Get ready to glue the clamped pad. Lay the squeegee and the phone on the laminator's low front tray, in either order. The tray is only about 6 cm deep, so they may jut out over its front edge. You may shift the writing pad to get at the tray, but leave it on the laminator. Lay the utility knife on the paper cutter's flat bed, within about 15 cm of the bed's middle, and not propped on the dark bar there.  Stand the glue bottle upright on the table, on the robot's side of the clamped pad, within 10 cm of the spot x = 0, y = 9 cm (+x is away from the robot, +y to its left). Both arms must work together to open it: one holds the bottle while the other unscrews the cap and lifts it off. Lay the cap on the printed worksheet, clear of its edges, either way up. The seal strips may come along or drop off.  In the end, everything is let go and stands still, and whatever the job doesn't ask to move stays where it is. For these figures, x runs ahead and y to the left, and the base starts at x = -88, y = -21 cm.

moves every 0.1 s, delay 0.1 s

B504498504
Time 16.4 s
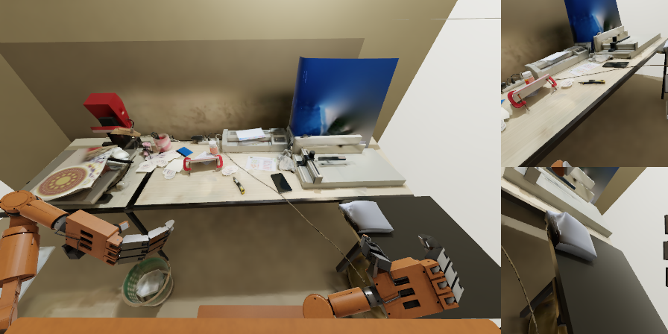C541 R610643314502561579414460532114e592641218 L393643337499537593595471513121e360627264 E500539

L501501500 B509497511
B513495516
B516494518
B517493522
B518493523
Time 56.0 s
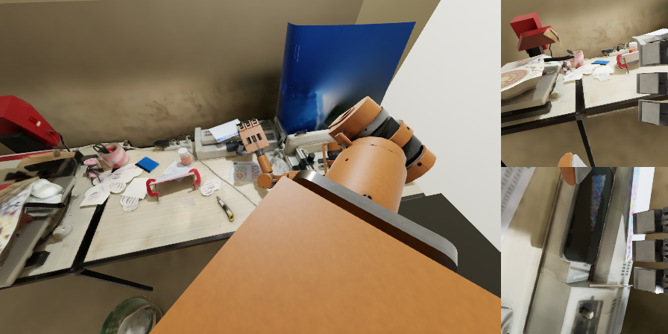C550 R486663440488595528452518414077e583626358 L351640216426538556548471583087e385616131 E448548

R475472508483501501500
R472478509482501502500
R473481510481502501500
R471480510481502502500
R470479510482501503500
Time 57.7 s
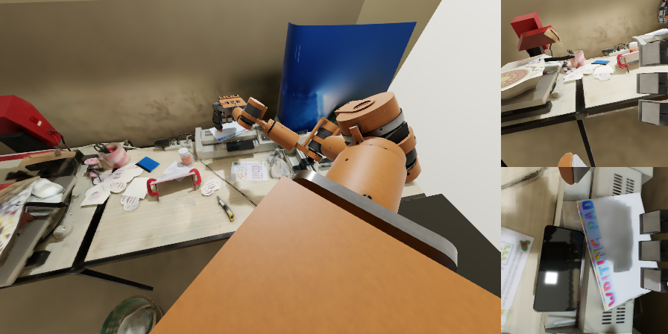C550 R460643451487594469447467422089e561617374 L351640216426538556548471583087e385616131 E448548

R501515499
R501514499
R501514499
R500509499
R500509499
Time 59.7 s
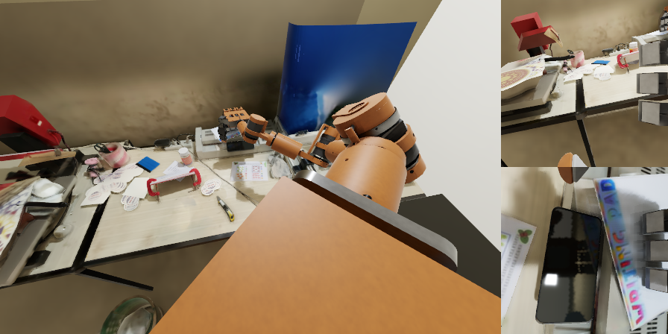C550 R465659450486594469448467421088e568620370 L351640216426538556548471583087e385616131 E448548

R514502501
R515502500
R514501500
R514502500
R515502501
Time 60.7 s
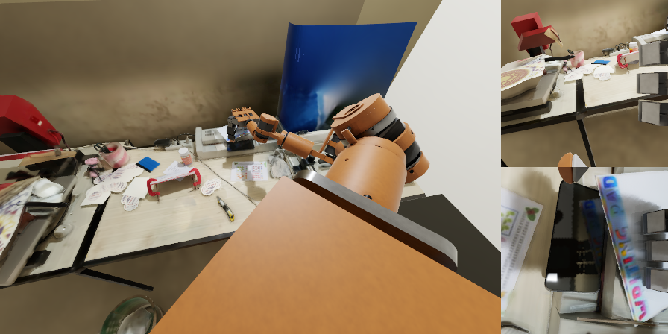C550 R476659450487594469447467422088e579617371 L351640216426538556548471583087e385616131 E448548

R502464493501496501500
R502453485501492502500
R505454476501488502500
R506457470502484502500
R507458467502482502500
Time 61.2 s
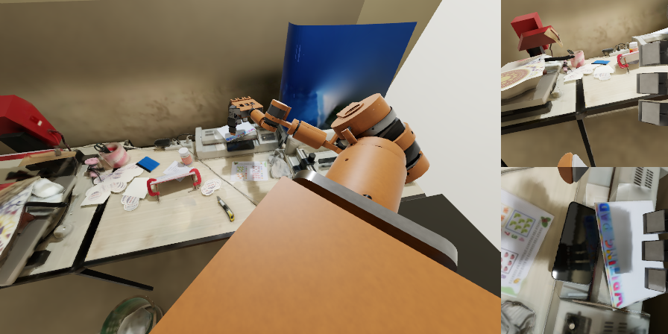C550 R478638441490595469462468413088e590608375 L351640216426538556548471583087e385616131 E448548

R507458467502483502500
R505476481501490501500
R502494495
hold
hold
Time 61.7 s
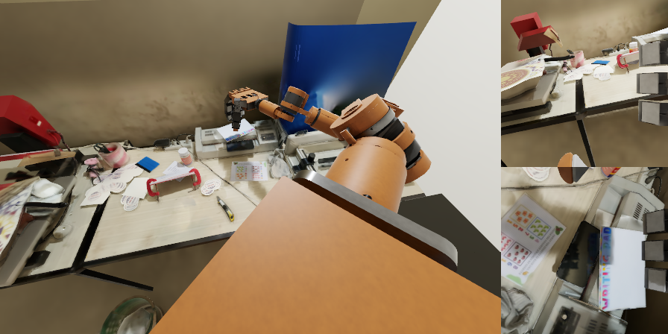C550 R480626433493595470476469408088e601598376 L351640216426538556548471583087e385616131 E448548

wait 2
R493503493501498500500e496504500
R473510472503491500500e489514498
R448517440507480501500e480526494
R428519406510471504500e472535489
R419514375512465508500e465541483
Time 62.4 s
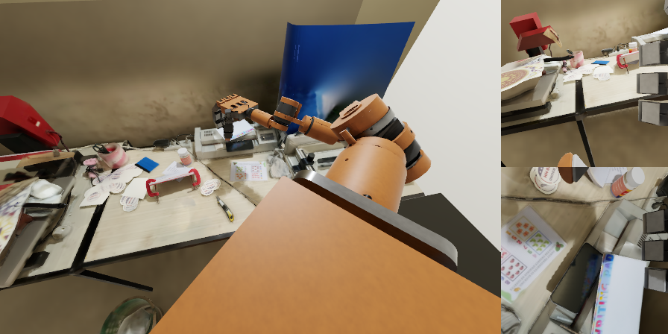C550 R461632411498598478501478402088e594606374 L351640216426538556548471583087e385616131 E448548

R421503348513461511500e460544477
R456497404508477507500e475526484
R465487397508477510500e475525481
R464475359513468515500e466531472
R477479392506476512500e476521480
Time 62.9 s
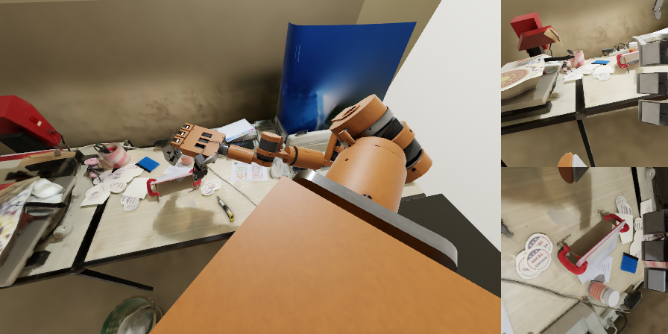C550 R434629342486599495557503418088e579622364 L351640216426538556548471583087e385616131 E448548

R490476406506480512500e479517480
R495467391511478516500e474520474
R502461386507476516500e475518474
R504476436505487510500e485510484
R502490476500495503500e494504493
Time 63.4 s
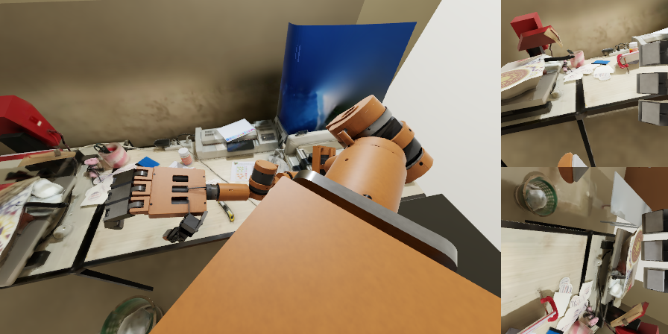C550 R432613295465594497578527443088e568632353 L351640216426538556548471583087e385616131 E448548

R500499496
hold
hold
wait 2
L501494510501497498500
L502488519502494496500
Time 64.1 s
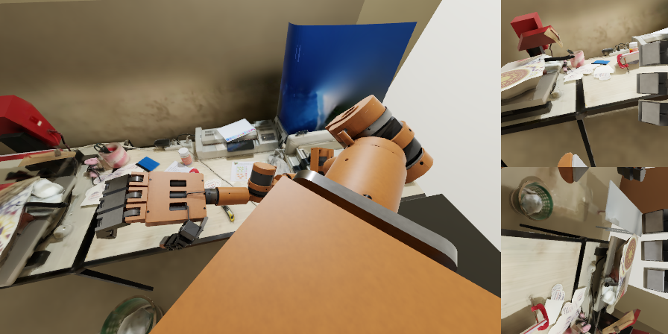C550 R432613294465594496578527443088e567632352 L351640217426539554546471584087e385617132 E448548

L503478533505491493500
L504471542506488491500
L504468547507487491500
L504469547507486490500
L503468546507486490500
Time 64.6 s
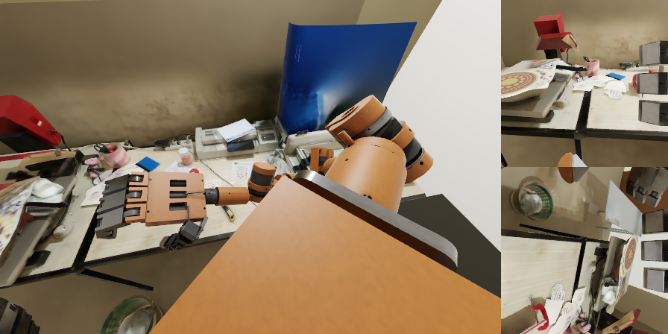C550 R432613295465594496578527443088e567632352 L353626237422547542522458588087e388622143 E448548

L504468546506487490500
L504469546506487490500
L504469546506487491500
L503469546506486491500
L503468546506486490500
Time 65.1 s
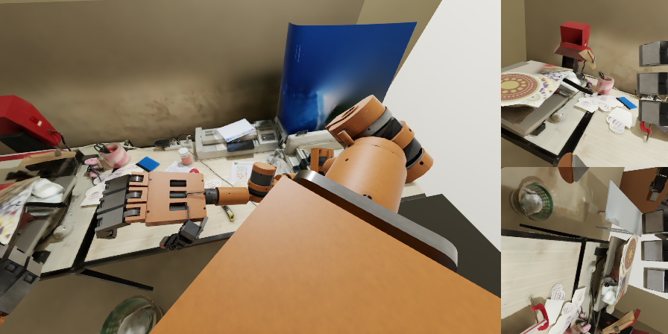C550 R432613295465594496578527443088e567632352 L355610261423558528491447585087e391627157 E448548

L502481527504492494500
L500494508
hold
hold
hold
